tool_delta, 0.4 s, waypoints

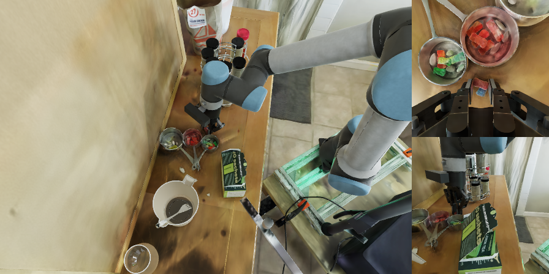R 6 868 485, -7 99 -8, -73 0 68, 23. Camera 891, 0 89 46, 100 0 0

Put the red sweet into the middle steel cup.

R502501477500500500478
